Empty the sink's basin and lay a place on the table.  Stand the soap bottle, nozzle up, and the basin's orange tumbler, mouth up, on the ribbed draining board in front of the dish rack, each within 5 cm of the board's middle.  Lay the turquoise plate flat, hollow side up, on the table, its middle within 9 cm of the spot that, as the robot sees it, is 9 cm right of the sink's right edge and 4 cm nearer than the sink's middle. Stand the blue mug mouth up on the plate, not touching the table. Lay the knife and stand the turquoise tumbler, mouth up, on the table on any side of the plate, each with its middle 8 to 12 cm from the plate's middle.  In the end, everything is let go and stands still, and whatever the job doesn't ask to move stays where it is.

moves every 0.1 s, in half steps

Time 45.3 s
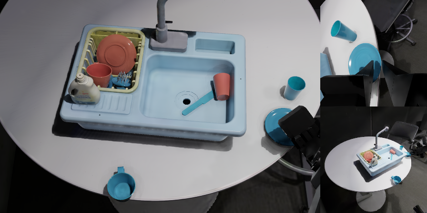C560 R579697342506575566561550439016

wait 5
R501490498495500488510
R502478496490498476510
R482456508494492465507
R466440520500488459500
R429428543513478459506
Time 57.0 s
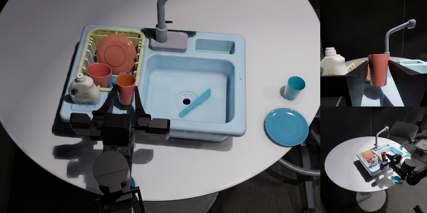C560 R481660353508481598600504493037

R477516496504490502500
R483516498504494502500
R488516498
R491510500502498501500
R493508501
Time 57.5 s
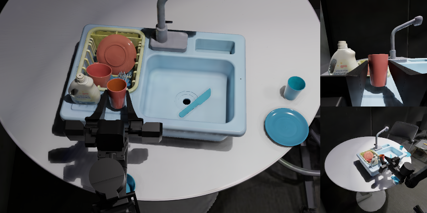C560 R476663352504479598600505497037

R497506501
R497504501
R502502501500498500514
R500504500500498500513
R498502499500498500508
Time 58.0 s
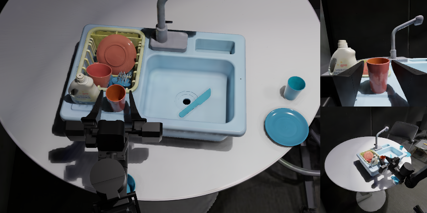C560 R476663353503479598600506498050

hold
hold
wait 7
R500496500497500505500
R498486499497498510500
R500480500493494517500
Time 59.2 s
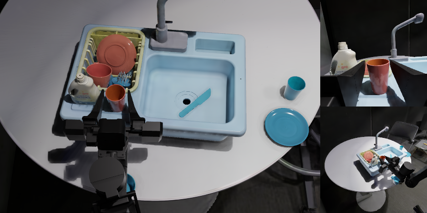C560 R476663353503480598600508499047

R503476499490492522500
R510480503484490525500
R516482504478488527500
R527488506471488528500
R536494506462490527500
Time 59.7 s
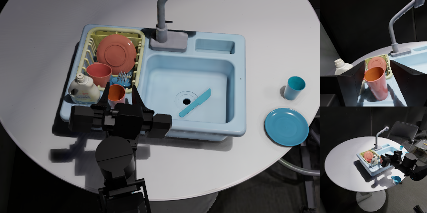C560 R480659353497500600594533503047

R550502509454494521505
R556506510451496514505
R567520512444494501508
R569530511441492491505
R567538512441490479505
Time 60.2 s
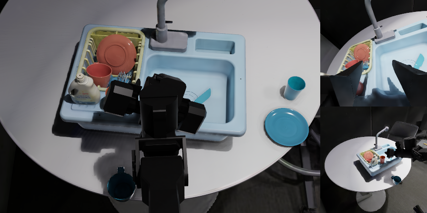C560 R496664356492545589593535490056

R560546510444488469500
R559552509444488469500
R559558509443492471500
R544542508459498480500
R530528503475502488500
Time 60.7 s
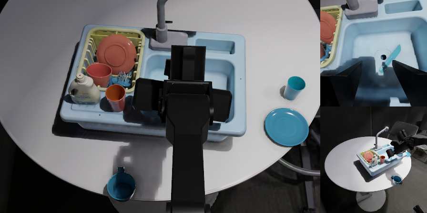C560 R509676357500580561599509488056

R512512502489502494500
R504502502
hold
hold
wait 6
R511512501492502498500
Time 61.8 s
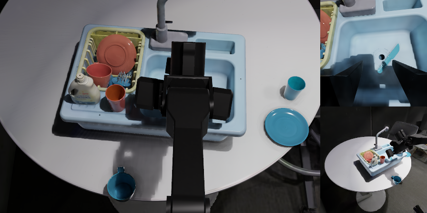C560 R510677358502581558599507486056

R520524502483506493500
R526536503475510488500
R533542502472512485500
R527538501478506486500
R519532499485502490500
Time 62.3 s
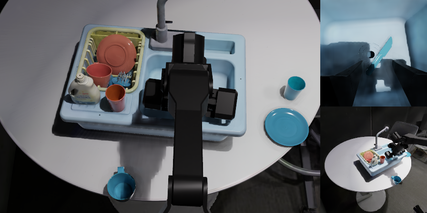C560 R516686358514590541598494480056

R512522500491496491500
R510516499493496492500
R508510498496496495500
R506502497497500496500
R510502494497500496495
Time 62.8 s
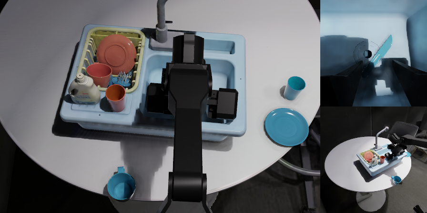C560 R518689358518591538598488483056

R516500493497500496495
R516504491496502495492
R518504492494502494492
R520502497498506499492
R517502502502510505493
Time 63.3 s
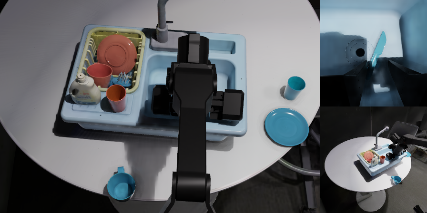C560 R522689357521591535597485481038

R517502502502512508492
R514502503505512507492
R510500503503508506496
R508506502500506504492
R504500502501504503505
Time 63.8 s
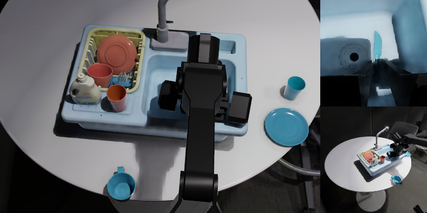C560 R525689357519591536596490473023

hold
hold
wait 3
R498504499498498499500
R496506500498496499500
R494504499
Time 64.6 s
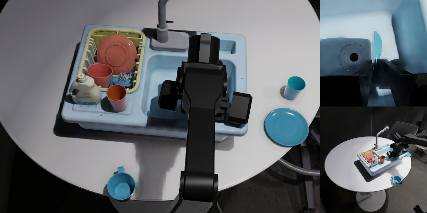C560 R525690357519591536596490473021

R499506497
R498504499499500502495
R498504499499500502495
R501504498498500499492
R501504498498500499494
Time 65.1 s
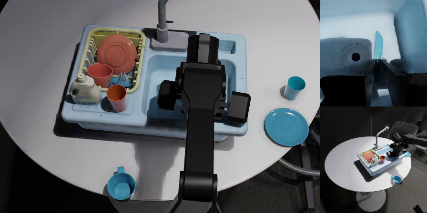C560 R524690358518591536596491474013

R500504500500500500495
R503502499500500500495
R502502496498500499495
R501502498499500502495
R500500500500500500506
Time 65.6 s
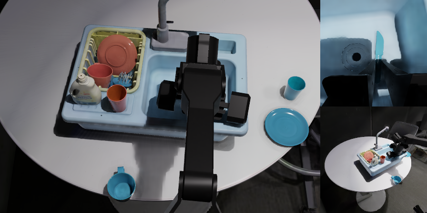C560 R524690357518591536596491474011

hold
hold
hold
hold
R504492502503498499500
R506482501504496500500
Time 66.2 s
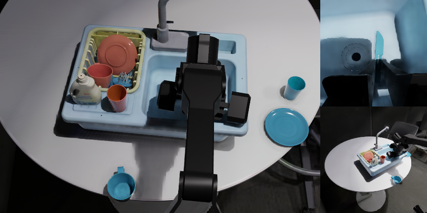C560 R524690357518591536596491474011

R512464502512492500500
R516446504516490500500
R527420497520486497500
R540400485519484494500
R555416466511482488500
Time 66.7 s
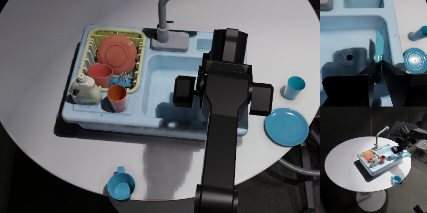C560 R533674355517586548598490483011

R565436456505484482500
R574476445500484479500
R582504438498486478500
R569542437501484487500
R550568443504480497500
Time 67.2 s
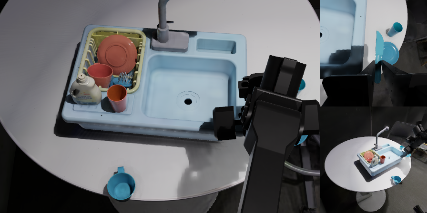C560 R551673341523584549597477495011

R521582457504478509500
R499582468504476514500
R487556486505482512500
R487534495503488506500
R494508503504494502500
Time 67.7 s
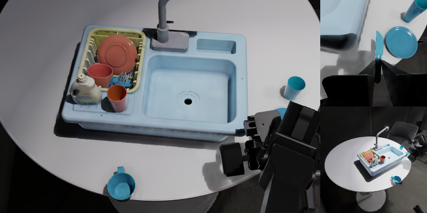C560 R552691333507584554599486509011

R495498504
R495494504
R497492505
R499492506
R497492505
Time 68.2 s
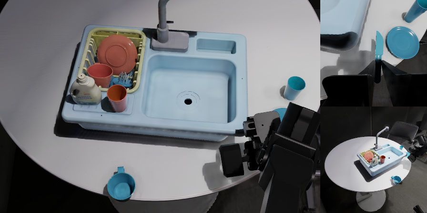C560 R552691333506584554599486510011

R498494504
R499496502
hold
hold
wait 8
R498508499501498503500
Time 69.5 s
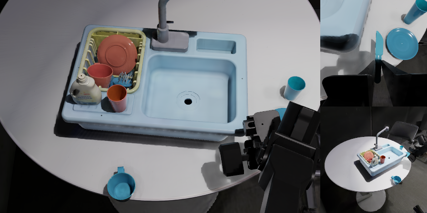C560 R552691333506583555599486510011

R495520497501496503500
R491530495500496504500
R493532496499498506500
R495526497499500506500
R496522498499502506500
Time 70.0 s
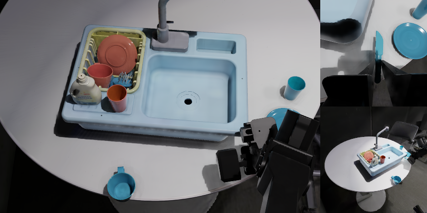C560 R550696333502583555599490512011

R496518498497502505500
R498514499
R498508499
hold
R501502498499502502514
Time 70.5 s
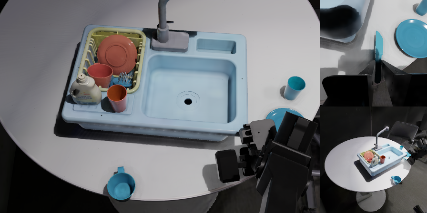C560 R550698333501584555599492511012

R501504498499502502513
R500502500500500500509
hold
hold
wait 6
R489492499507502504500
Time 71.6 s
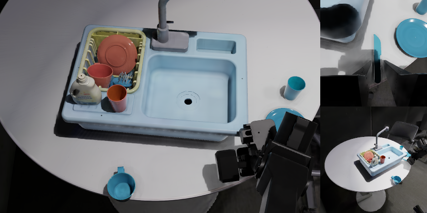C560 R550698333500584555599492511022

R481484497512504507500
R456476492518506512500
R440468490521506516500
R406472480517502523507
R383474472514500528507
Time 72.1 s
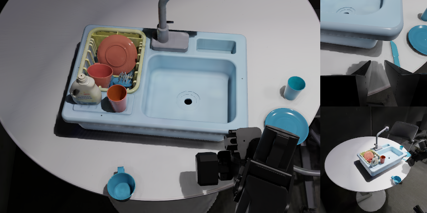C560 R538692330494575566600502506025

R367478468508498532534
R363484466503496531529
R362486465501494530534
R362488465501494530514
R382488469501494523509
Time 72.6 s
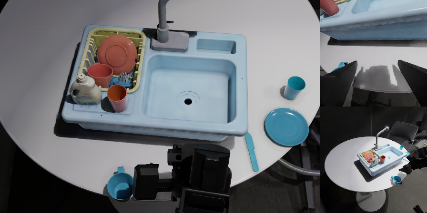C560 R500688321472568568595530510077

R401492473500494516500
R437498481498496508500
R461500488498498504500
R486498497
hold
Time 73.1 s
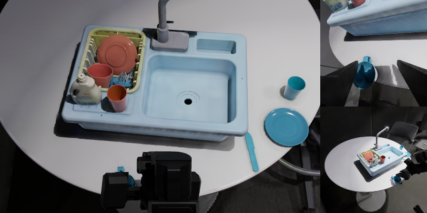C560 R487687318466567566593535513075

hold
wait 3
R486502497500496496500
R474504493499494493500
R456510489496488486500
R450520484494486478500
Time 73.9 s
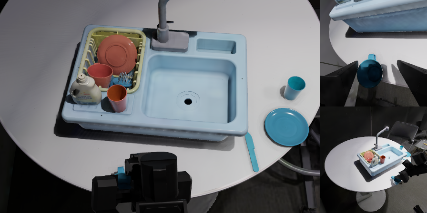C560 R482688316467570564594529517075

R463526484492484468500
R482530488492486464500
R495526493491490466500
R501522494491492470500
R503518495492496477500
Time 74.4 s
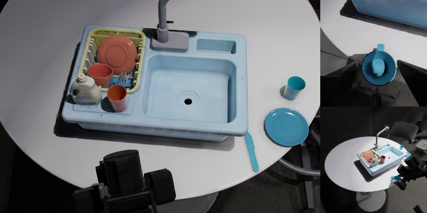C560 R478694314481581555596504527075

R503514495494498483500
R501506498498498492500
hold
R500502500498500499495
R498500499500500500495
